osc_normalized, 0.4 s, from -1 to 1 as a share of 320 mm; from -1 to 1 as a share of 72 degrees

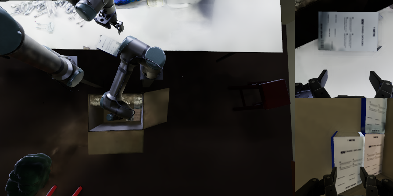R -406 -57 64, -1 -50 -86, -4 -86 50, 52. L 243 -39 808, -10 5 -99, 41 91 0, 88. Camera -246 -202 1634, 4 -7 -100, -1 -100 7

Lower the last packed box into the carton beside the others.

[-0.001, 0.001, 0.012, 0.000, 0.000, 0.000, -0.20, 0.004, -0.005, 0.005, 0.008, 0.010, 0.000, -1.00]
